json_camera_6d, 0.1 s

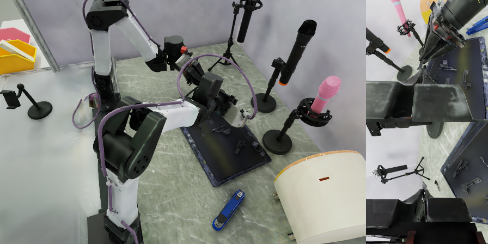R 143 -104 817, 63 -19 75, -33 81 48, 9. L 105 -134 836, 72 55 -43, -63 77 -7, 1. Camera 741, 1 -61 -79
{"right": {"position": [0.143, -0.104, 0.817], "rotation": [0.706, 0.549, -0.447, -0.327, 0.813, 0.482], "gripper": 0.009}, "left": {"position": [0.105, -0.134, 0.836], "rotation": [-0.294, -0.318, -0.901, -0.633, 0.771, -0.066], "gripper": 0.001}}

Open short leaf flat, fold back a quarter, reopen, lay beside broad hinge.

{"right": {"position": [0.143, -0.103, 0.817], "rotation": [0.707, 0.548, -0.447, -0.326, 0.813, 0.482], "gripper": 0.000}, "left": {"position": [0.104, -0.133, 0.836], "rotation": [-0.252, -0.370, -0.894, -0.656, 0.745, -0.124], "gripper": 0.000}}
